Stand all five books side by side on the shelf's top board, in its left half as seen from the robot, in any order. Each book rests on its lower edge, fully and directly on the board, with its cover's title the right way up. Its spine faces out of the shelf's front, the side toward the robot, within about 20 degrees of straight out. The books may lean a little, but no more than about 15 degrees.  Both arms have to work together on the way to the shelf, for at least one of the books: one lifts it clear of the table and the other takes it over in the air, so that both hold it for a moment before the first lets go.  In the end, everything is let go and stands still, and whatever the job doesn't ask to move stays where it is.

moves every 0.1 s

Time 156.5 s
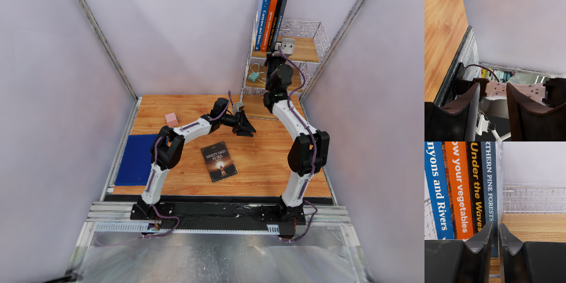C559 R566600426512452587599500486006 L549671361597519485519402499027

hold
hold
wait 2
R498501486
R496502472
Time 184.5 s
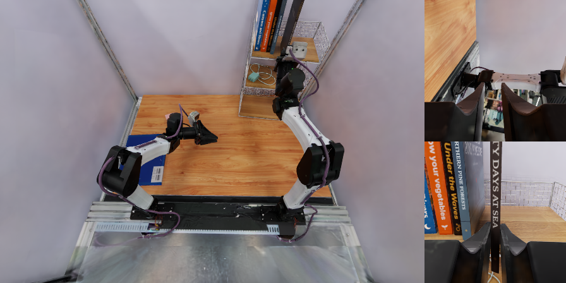C559 R574600416514456589598497483008 L504670354596520519519402505015

R490488522505497497493
R491492516504497498493
R493493512504497498493
R495497506503498498493
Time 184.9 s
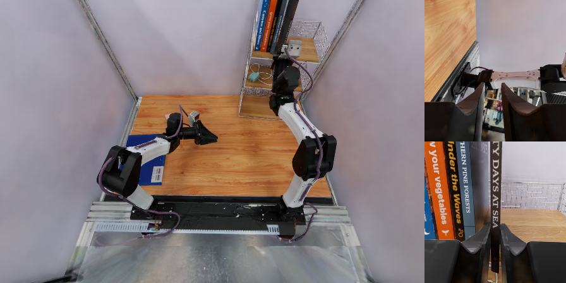C559 R573602423513455588599497484008 L504670354596520519519402505015

R496502503502498498493
R496503501
R496504501
R497504501
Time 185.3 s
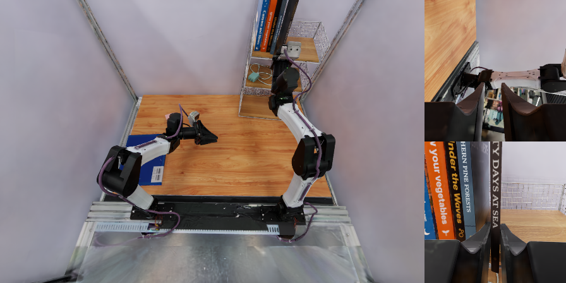C559 R572602423513453587599497484008 L504670354596520519519402505015

R497503501
R496503502499498498515
R496503502499498498515
R497504502499498498513
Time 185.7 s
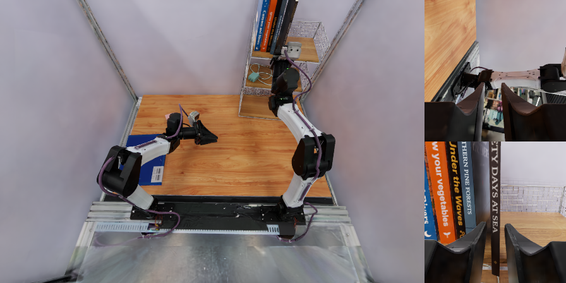C559 R572601423513451586599497484020 L504670354596520519519402505015

R497506503498499498500
R499509504497500498500
R499509504496500499500
R500509504496500499500
